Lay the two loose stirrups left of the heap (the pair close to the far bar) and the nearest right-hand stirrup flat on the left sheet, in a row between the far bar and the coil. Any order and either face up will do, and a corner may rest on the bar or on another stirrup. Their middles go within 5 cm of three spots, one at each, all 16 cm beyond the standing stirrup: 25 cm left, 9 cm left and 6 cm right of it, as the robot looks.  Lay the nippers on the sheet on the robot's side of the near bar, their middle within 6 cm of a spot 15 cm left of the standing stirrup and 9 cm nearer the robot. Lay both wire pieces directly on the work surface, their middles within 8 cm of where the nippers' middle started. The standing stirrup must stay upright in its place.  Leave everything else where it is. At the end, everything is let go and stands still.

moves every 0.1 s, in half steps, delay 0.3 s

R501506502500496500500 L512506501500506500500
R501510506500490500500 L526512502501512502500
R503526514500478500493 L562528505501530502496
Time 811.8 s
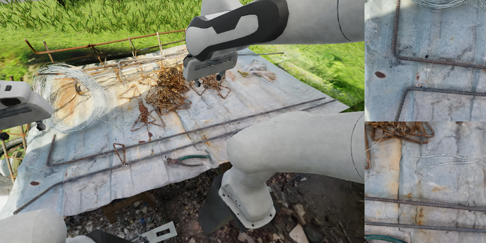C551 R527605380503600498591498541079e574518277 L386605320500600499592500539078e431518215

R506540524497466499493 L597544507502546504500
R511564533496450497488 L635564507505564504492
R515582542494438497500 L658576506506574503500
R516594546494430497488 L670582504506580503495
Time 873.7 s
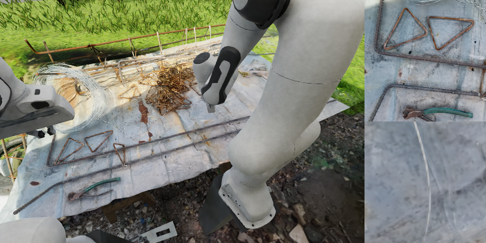C551 R542658408529595513502486599003e550518339 L399609322499600500591500541016e426519211

R499506503
R499506503
R499504503
R499504503
R500504504
R498502505
R498500505
R498500505
R498500505
hold
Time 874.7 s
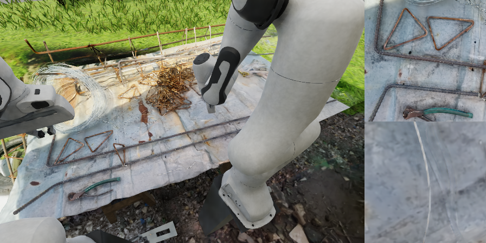C551 R542659408530595513502486599003e550518339 L399609322499600500591500541016e426519211

hold
hold
hold
hold
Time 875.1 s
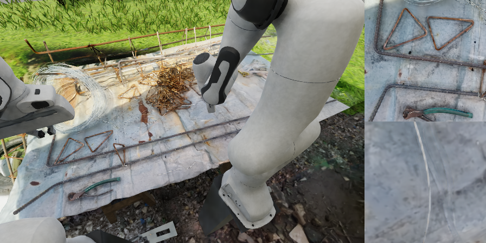C551 R542659409530595513502486599003e550518340 L399609322499600500591500541016e426519211

R491500487
R485500476499498503497
R464502442495494503497
R446502408491490505497
R426500370488488504497
R413494345488486507497
R408488332486484508497
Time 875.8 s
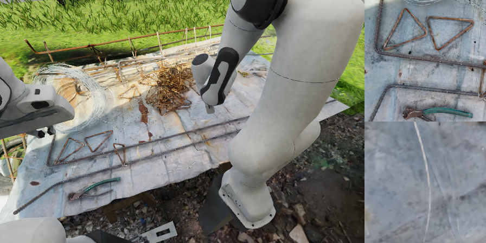C551 R540660406529595512500487599003e549518339 L399609322500600500591500541016e426519211

R412484327485484506497
R417482327487482505497
R420482329487482505497
R425482334486480503497
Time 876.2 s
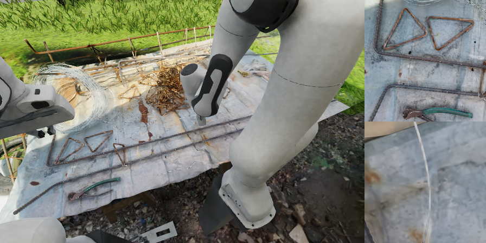C551 R523663384525597506491496600003e546516333 L399609322500600500591500541016e426519211

R427484337486480503497
R449498353488482502497
R469514365490484503497
R503534396494488501497
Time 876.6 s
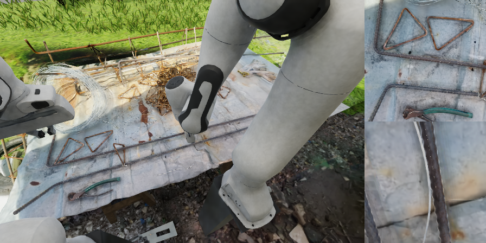C551 R508663360522598500483503599003e544515325 L399609322500600500591500541016e426519211

R524550422496494502497
R533560446
R532564462
R526554477
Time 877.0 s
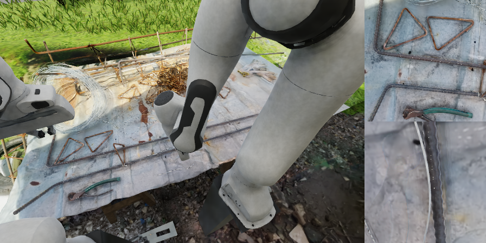C551 R503665344521598498476507597003e540515321 L399609322500600500591500541016e426519211

R520544487
R512530493
R504520500
R500512500503500501514
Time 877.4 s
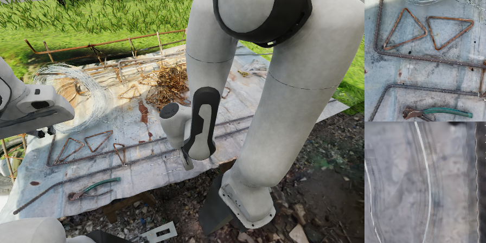C551 R508674338521598497476508597003e533518327 L399609322500600500591500541016e426519211

R500506500503500501508
R500502500501500502507
hold
hold
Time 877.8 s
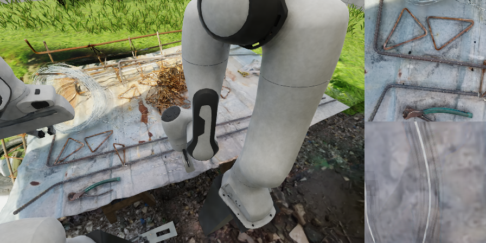C551 R508676338522598497477508597014e530520330 L399609322500600500591500541016e426519211

hold
hold
hold
hold
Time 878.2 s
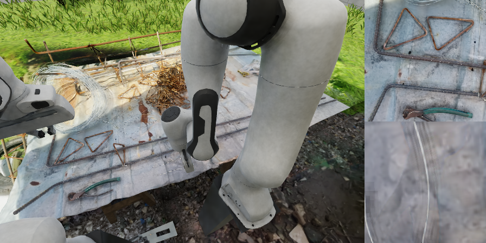C551 R508676338521598497477508597008e530520330 L399609322500600500591500541016e426519211

hold
hold
hold
hold
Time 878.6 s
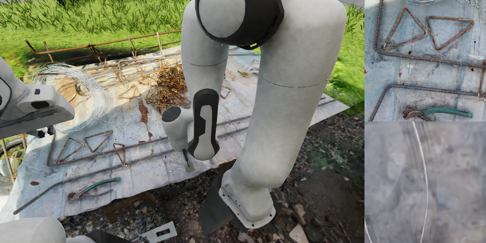C551 R508676338521598497476508597008e530520330 L399609322500600500591500541016e426519211

R499486498
R497474499
R477442508
R462412518
R461386555503498501500
R467372586505500502500
R511394619507504505500
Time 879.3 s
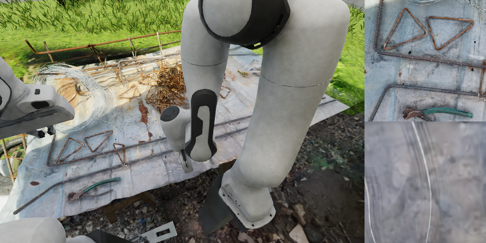C551 R505674337520598495478509597008e533518327 L399609322500600500591500541016e426519211

R555424636506508508500
R591454644503510510505
R612472646501512511505
R615480643503510510506
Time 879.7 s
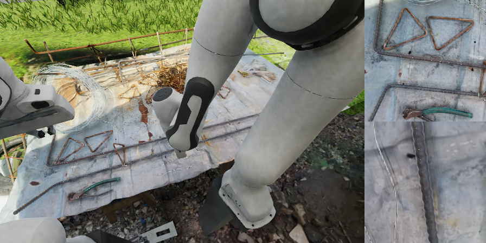C551 R501659352517599499481504598008e545513319 L399609322500600500591500541016e426519211

R608482642504508512500
R601482643506508511505
R597482648505508513500
R595486651505508513505
